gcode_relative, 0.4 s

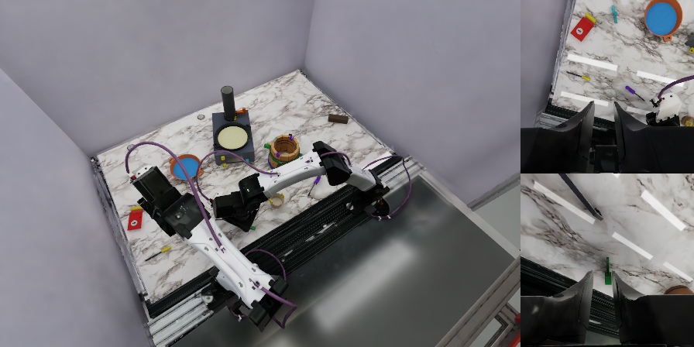R 146 168 32, 21 17 -96, 59 -81 -1, 28. L 210 366 261, 67 19 -72, 29 -96 1, 28. Camera -183 311 940, 45 -29 -85, -54 -84 0

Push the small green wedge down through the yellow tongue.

T1 G91 G1 X-0.1 Y0.4 Z-0.8 A0.0 B0.0 C0.0 S28.4
T2 G91 G1 X0.0 Y0.0 Z0.0 A0.0 B0.0 C0.0 S28.8
